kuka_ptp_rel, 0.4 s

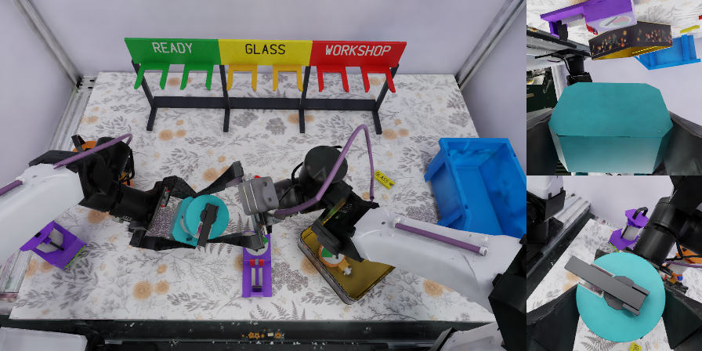R joints 43 96 51 48 -62 -20, 210 98 233, -27 96 2, 89 24 39, 70. L joints -6 89 56 -55 47 -79, 238 137 136, -5 -73 -69, 96 -22 17, 82. Camera 14 7 708, 50 0 -87, 1 -100 1

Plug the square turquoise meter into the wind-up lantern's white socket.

R: PTP_REL {A1 -0.09, A2 0.06, A3 0.23, A4 -0.22, A5 0.02, A6 0.26}
R: GRIP(94.7)
L: PTP_REL {A1 0.00, A2 -0.02, A3 -0.31, A4 1.13, A5 0.00, A6 0.00}
L: GRIP(40.7)
